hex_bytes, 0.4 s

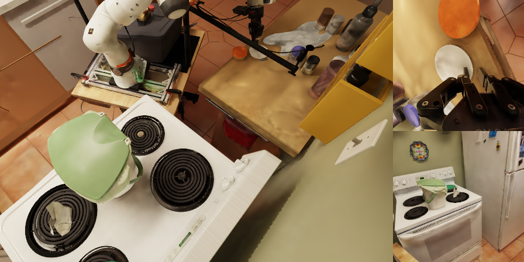R 316 795 930, 12 87 -48, -23 50 84, 26. Camera 826, 1 89 45, 100 -1 0

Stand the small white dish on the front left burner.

7FE80381A800800800B66
